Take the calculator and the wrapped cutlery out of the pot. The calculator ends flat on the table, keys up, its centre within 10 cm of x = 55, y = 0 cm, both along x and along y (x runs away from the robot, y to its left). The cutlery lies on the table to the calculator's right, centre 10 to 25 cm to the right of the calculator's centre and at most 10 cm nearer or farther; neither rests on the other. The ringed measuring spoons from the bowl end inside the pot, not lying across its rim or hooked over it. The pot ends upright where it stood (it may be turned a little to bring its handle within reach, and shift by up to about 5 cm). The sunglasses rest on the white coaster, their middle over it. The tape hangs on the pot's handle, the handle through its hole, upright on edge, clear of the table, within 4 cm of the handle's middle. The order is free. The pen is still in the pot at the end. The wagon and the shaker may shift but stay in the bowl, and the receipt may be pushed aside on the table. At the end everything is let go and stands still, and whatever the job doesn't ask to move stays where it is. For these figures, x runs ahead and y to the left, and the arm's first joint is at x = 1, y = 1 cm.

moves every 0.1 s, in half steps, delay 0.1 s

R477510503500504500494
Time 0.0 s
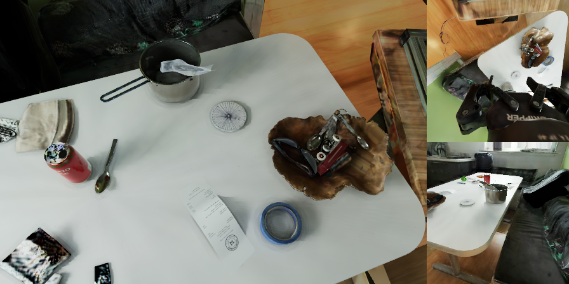C562 R590578396476597492481488403089e719507361

R453520507501506499494
R429532508501510499490
R414540506503512497494
R402542506501512496489
R398538507501512496494
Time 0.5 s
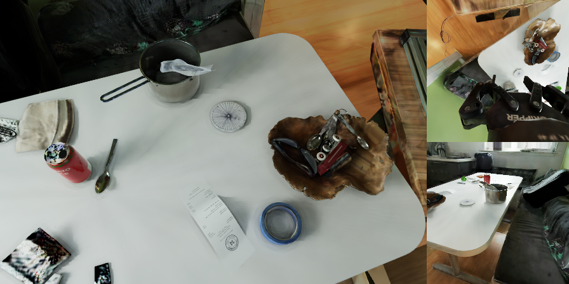C562 R582582397475597495477489403076e711502363

R395536507499514496490
R394536509499514496494
R394536509500514497487
R394536509500514497493
R394536509500514497489
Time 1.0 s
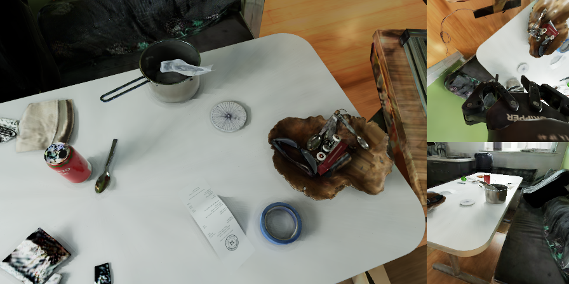C562 R566590399476597499470491405061e692493367

R394536509500514497495
R394538509500514497491
R392538507500514497495
R392538507500514497493
R392538507500514497500
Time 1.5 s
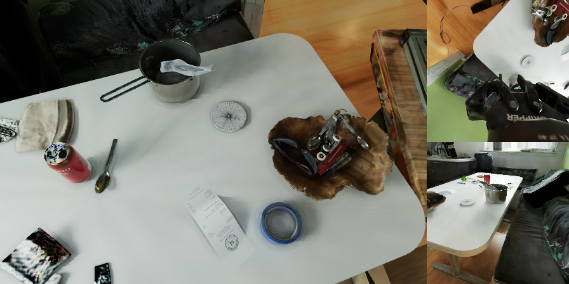C562 R549597401477597502462493408047e671490369

R391540509500514497494
R391540509501514499500
R392540510501514499495
R392540510501514499500
R392540513501514499500
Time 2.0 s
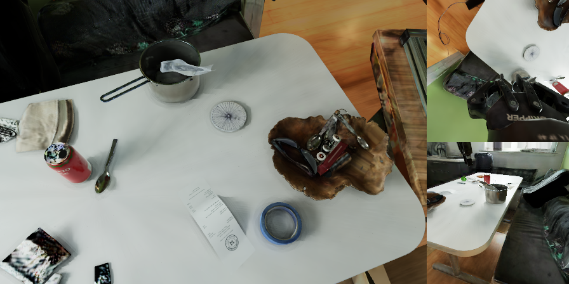C562 R533605402478598504455494411039e651493372

R391540514504514499500
R392540516504514499500
R392540516504514499500
R394540514504514499500
R392540516504514499500
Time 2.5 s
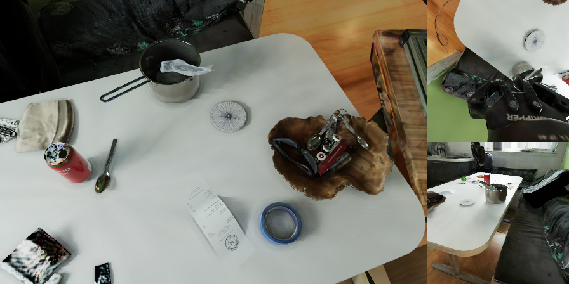C562 R516612404479598507448495415038e634499374

R394542514506514497500
R395542516504514496500
R397542517504514496500
R399540517504514493500
R399540520506514494500
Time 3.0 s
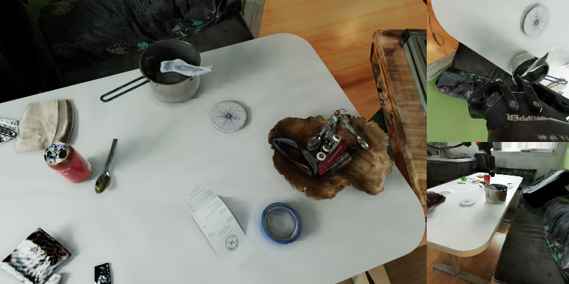C562 R498620406479597510441495419038e618509375

R402538520506514494500
R428528518506510494500
R436530515504510493500
R445528515504508493500
R449526514506508494500
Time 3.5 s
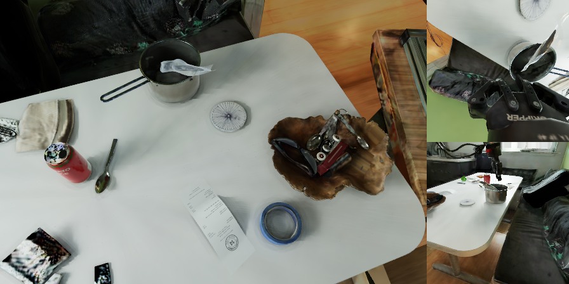C562 R485627407480597512436497423038e607521376

R459520512506508494500
R473522510504506496500
R483522508503504494500
R491522508503504494500
R496520507503504494500
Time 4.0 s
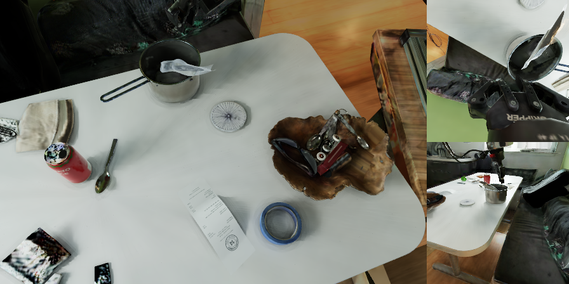C562 R479632408481597513435497424038e601528376

R499518507503502494500
R499516507
R499516507
R497512506
R497506506
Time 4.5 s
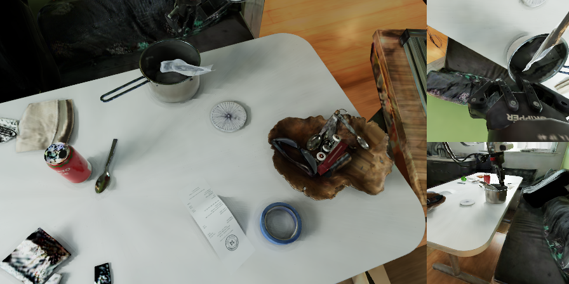C562 R478636408482597513434498425038e600531376

R497502506
R497498506
R499496507
R500498506
hold
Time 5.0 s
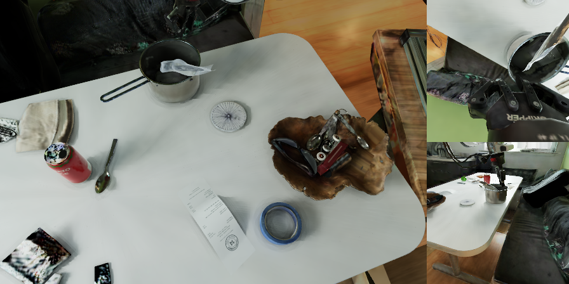C562 R478636409482597514434499425038e599532376

hold
hold
hold
hold
hold
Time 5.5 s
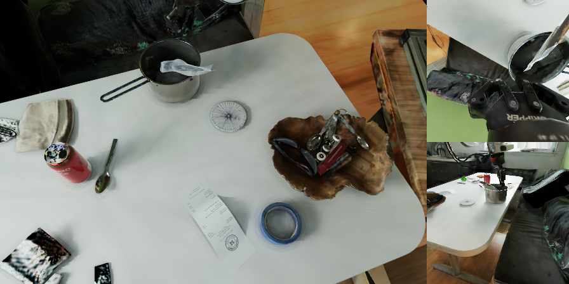C562 R478636409483597515434500425038e599532376

R516502485493502493500
R530506468486504486500
R524504468486504489500
R513518470487502493500
R506528477489502497500
R503536480490502498500
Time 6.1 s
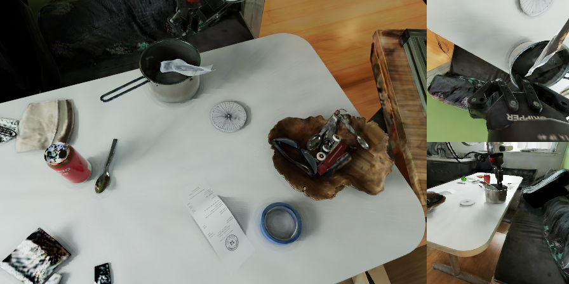C562 R482638407490599513433503426038e599532376

R500532483490502498500
R496528484490502501500
R495524486491500503500
R493520487491500503500
R490520487493500504500
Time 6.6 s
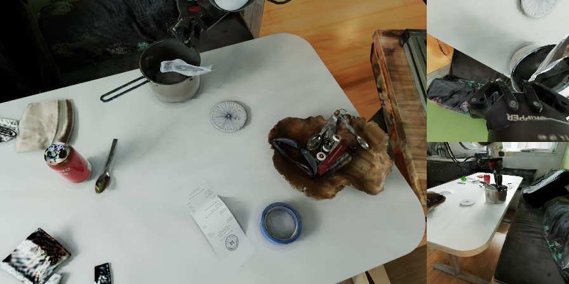C562 R483643406493599512432504426038e598535376

R490520487491500506500
R489522489491500506500
R489518489491500506500
R486512489493500507500
R486506489493500507500
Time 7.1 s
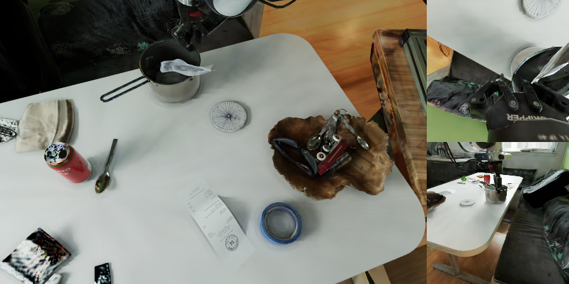C562 R484647406494599512433505426038e597536376

R485502490493500507462
R486502489493500507462
R486502489493500507466
R489502491493500507476
R494502497496500504485
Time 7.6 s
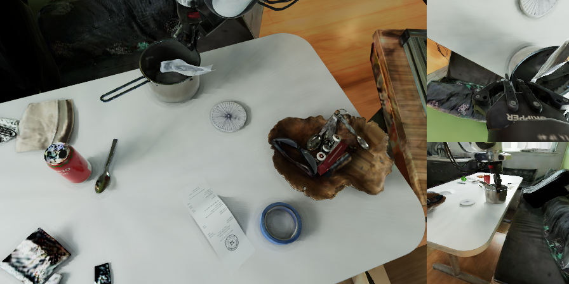C562 R483647405493599510432502427010e597537376

R499502501497500503495
hold
hold
R503502497
R504502499
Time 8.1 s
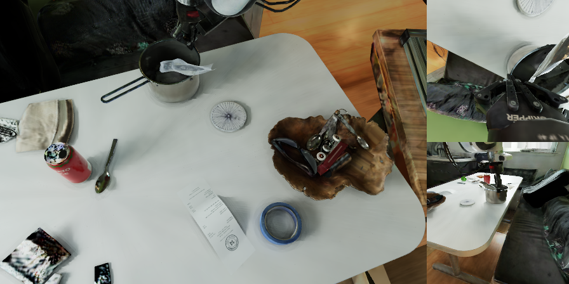C562 R482647405491599508432500427004e597537377

R504502499
R506502497
R506502497
R506502497
R506502497
R506502497
R506502497
R506502497
R506502497
R506502497
R506502497
R503502500500492497496
R499502504500486497496
R496502507500480497496
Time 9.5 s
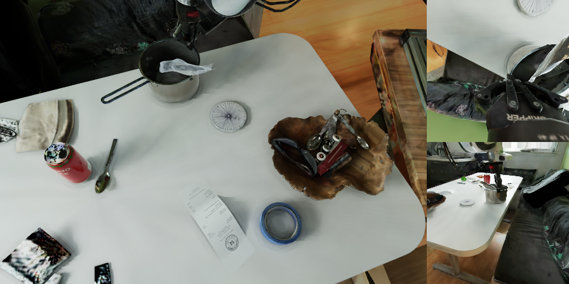C562 R481647405490599508433500426004e597537377

R493502510500478497496
R489502511500476497496
R484502513500476497496
R481502513501474499496
R480502514501476499496
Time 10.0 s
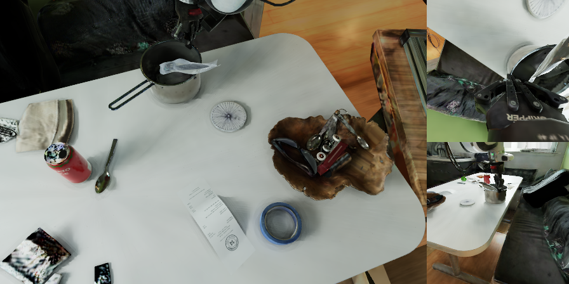C562 R480647406489599506444499417004e596538379

R480502514501476499496
R479502515503476497496
R479502515503474497496
R480502517501474496496
R480502517503476494496
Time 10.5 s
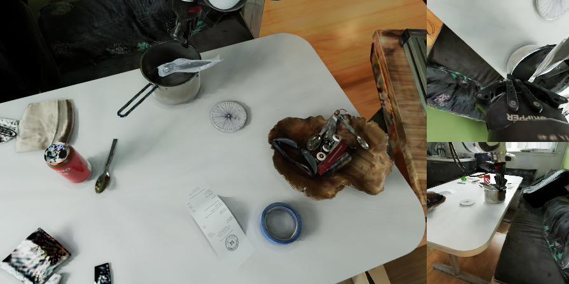C562 R477647406487599504457498410004e596540381

R481502518503476494496
R486502517503484494496
R491502514503490494496
R494502511503496494496
R497502511503498494496
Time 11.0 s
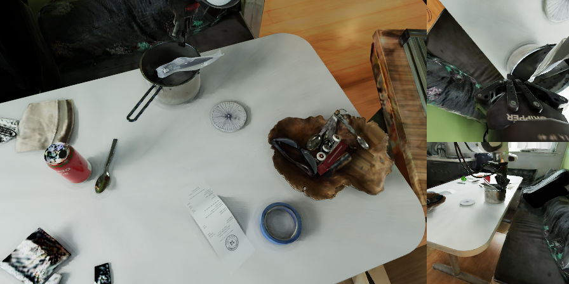C562 R475647407486599502467498406004e595543383

R497502511503498494496
R497502511503498494496
R498502510503500494531
R500502508503500497531
R500502508501502499529
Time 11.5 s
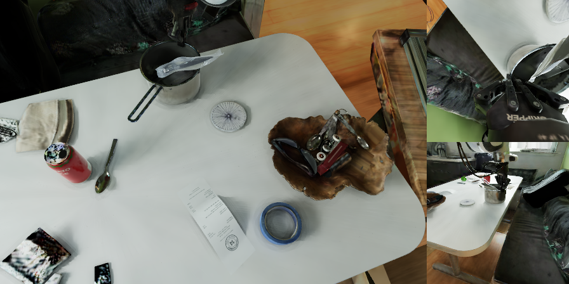C562 R475647408488599503469499405011e594545383

R497494503501502501519
R497488500501502501510
R497486497
R500490497
R503494494
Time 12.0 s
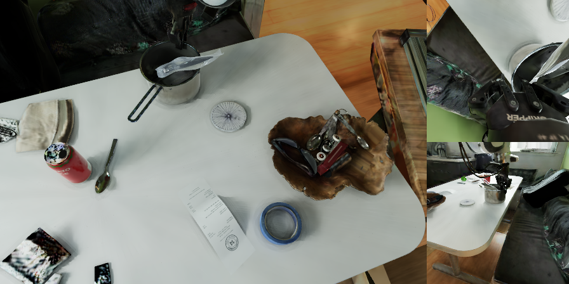C562 R474648409488599504469500405035e594546383

R504496496
R504496496
R506496497
R507496499
R506498500
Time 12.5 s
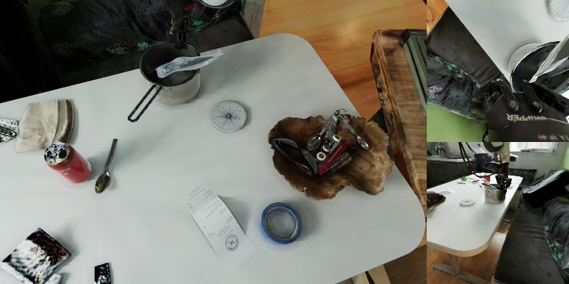C562 R474648409488599504468500405035e594546383

R507498501
R507500501
R507500501
R504500501
hold
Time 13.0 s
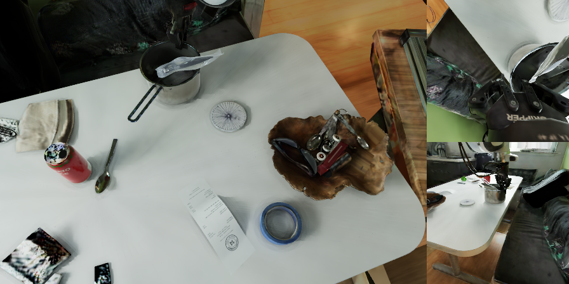C562 R474647408489599504468500405035e594545383

hold
hold
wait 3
R497474500
R497448500
R503422486499498499500
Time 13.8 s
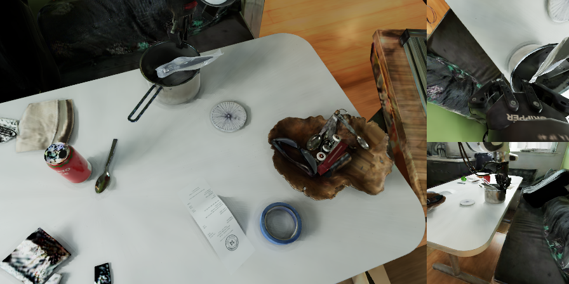C562 R474646409488599504468500405035e595544383

R512408469497494494500
R520430444496488490511
R528458423496484487511
R531486411495480486516
R531504406495478486508
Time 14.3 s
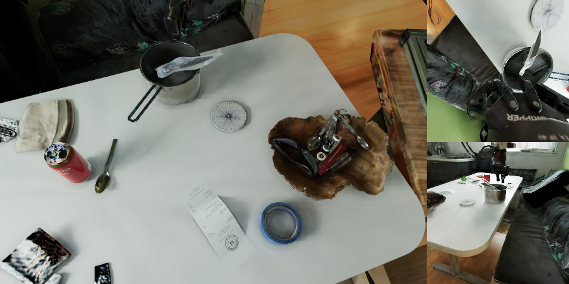C562 R476633401492600503471501404047e597538380

R529518413495478486512
R526524421496478487506
R520520447494484491500
R512530469496488496500
R507536487497492497500
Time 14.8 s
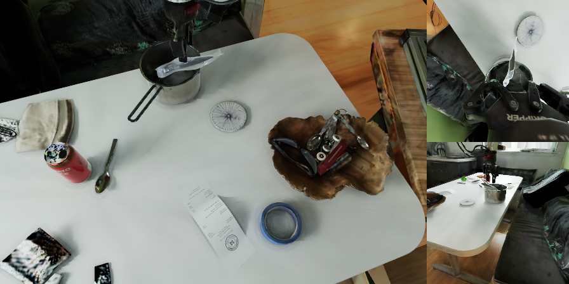C562 R481636386499600502480501402060e597536375

R501540496496492499500
R494536497497494500500
R489536497497494503500
R484534498496494504500
R482534498497494506500
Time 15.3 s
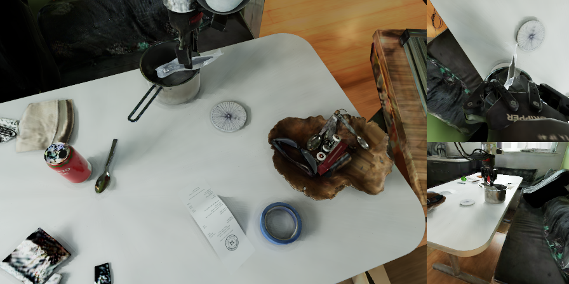C562 R484641385502600501481502402060e596537375

R480532497497494506500
R480532497497494506500
R480532497497494506500
R480530497497494506500
R480524497497494506500
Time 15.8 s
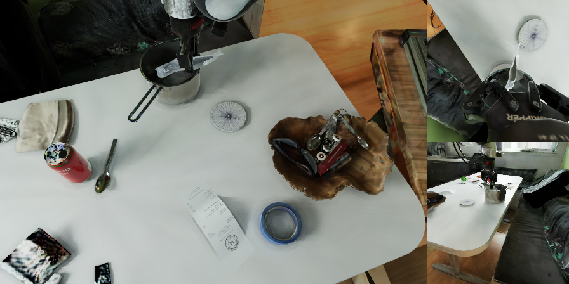C562 R484644385502600501482502402060e596538375

R480518497497494506500
R480514497497494506460
R480512497497494506460
R483510497496496504460
R486508500497498503460
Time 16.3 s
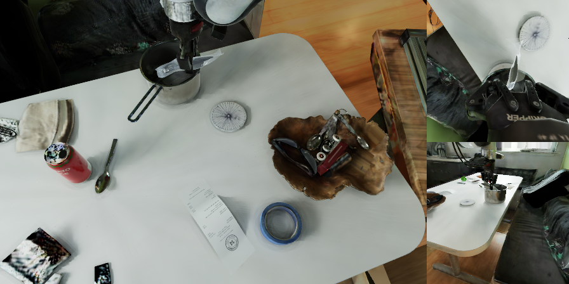C562 R483646385501600501483501401042e595539375

R489504503499500501463
R491500503499500501473
R493498501499500501479
R497498500500500500479
R499498499500500500479
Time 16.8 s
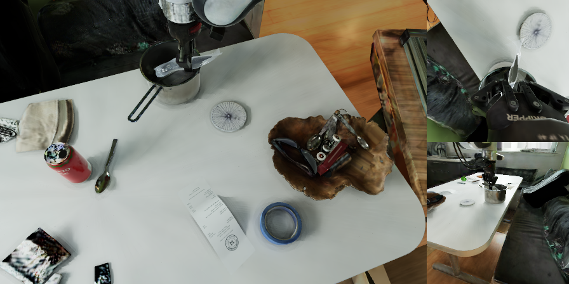C562 R481647385500600500484500401021e595541376

hold
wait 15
R503472500
R503444500
R501400501
R504366501
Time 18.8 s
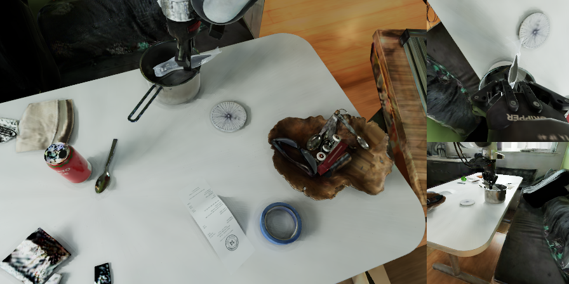C562 R481645385500600500484500401021e595540376

R523360509501502501490
R541368516501502504490
R568410529500504506490
R593448538501506507490
R606478545501506510490
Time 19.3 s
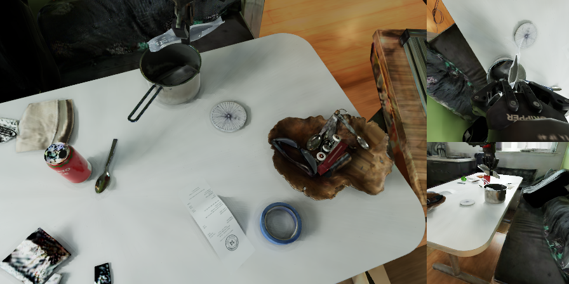C562 R483623387497600501483501401021e602528375

R611494545501504513490
R615500541500504514490
R617498540501504516490
R617498537501504516490
R616498535500504517490
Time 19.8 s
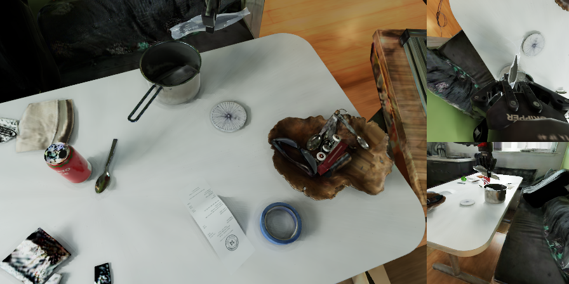C562 R498623396492600504480502402021e614513377

R611502534500504517490
R610506535500504517490
R606512534500506517490
R603516534498506518490
R597522534500506520490
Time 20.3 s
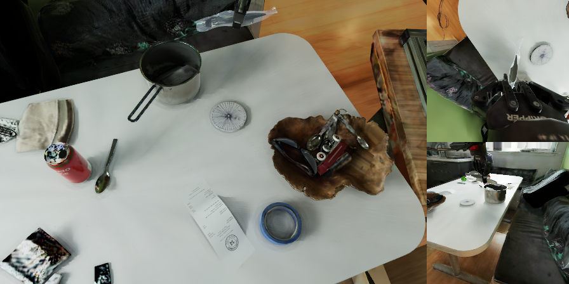C562 R516627404486599506478502403021e625504377

R594526534501504518490
R590530532501504518490
R587534532501504516490
R583536534501506516490
R580536534501506516490
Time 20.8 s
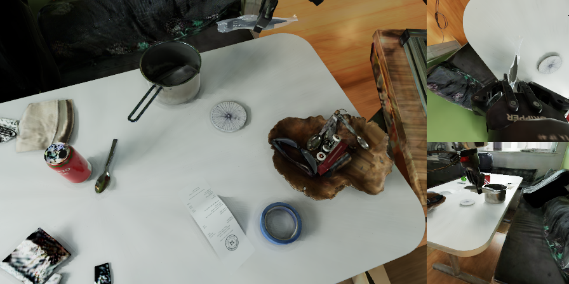C562 R531635410478597507475501403021e631501378

R579536535503506517490
R576536535503504517490
R576538535504504516490
R574542539504504516490
R567552538505506514490
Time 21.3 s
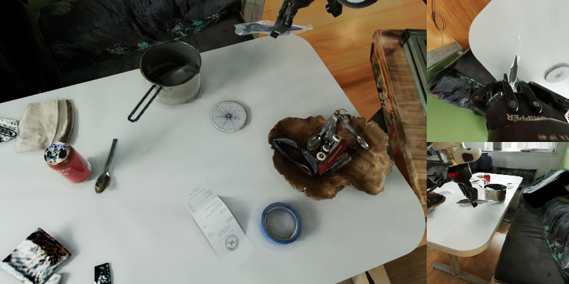C562 R545645416472596507473499404021e632501383

R560560539504506513490
R539544529504504510490
R524546522504504507490
R508542514504502507490
R504540510504502507490
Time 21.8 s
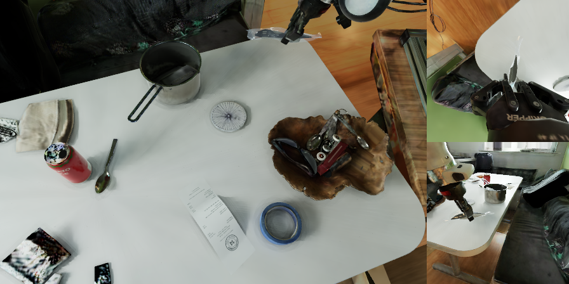C562 R554655420468594508471499404021e630505393

R501532510504502507490
R497528514506502506490
R494522517506500506490
R491518517504500504490
R491516517504500504490
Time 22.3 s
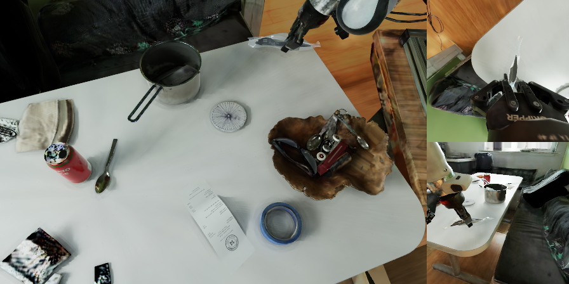C562 R555662419468594508471499404021e626510398

R493514518504502504490
R494514520506502506490
R494516520506502506490
R496512521506500506490
R496506521506500506490
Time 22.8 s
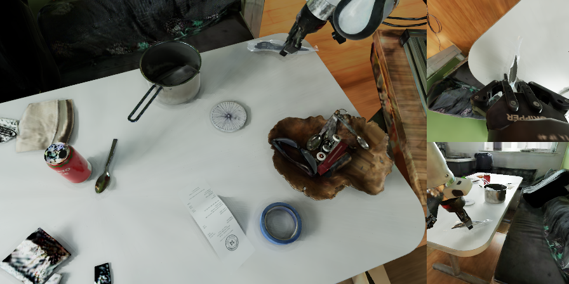C562 R555666419467594508471498404021e623513400

R495500524507500504490
R497496523506502503529
R496496521506502503529
R496496521506502503529
R497496517504502504520
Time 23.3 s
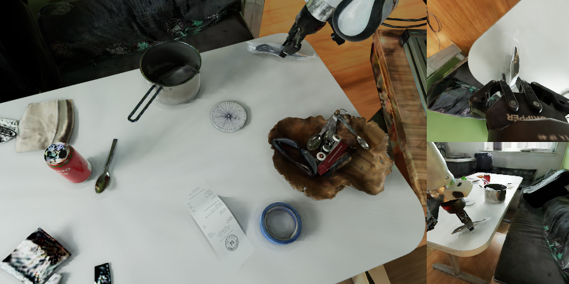C562 R555667420467594509471499404035e623514401

R498498510503500503511
hold
hold
hold
hold
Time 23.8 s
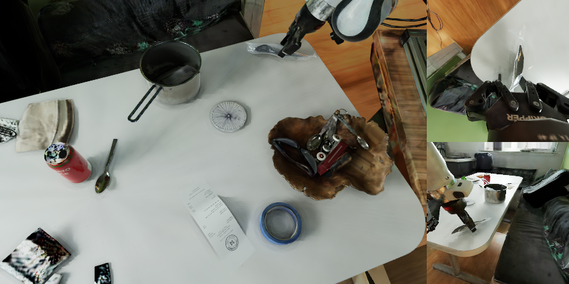C562 R554667421465593511471500404051e622515402

hold
hold
hold
hold
hold
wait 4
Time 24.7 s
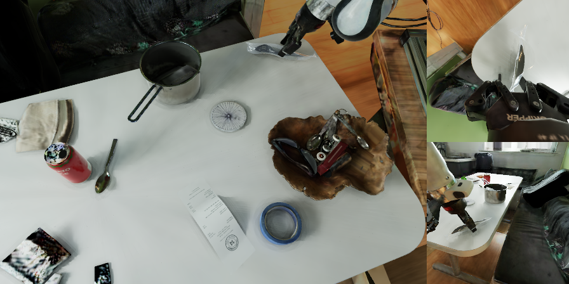C562 R554666422465593510471500404051e623514402

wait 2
R513474496
R521448493
R533414479500498497500
R544388465501496493500
R542396440503492489500
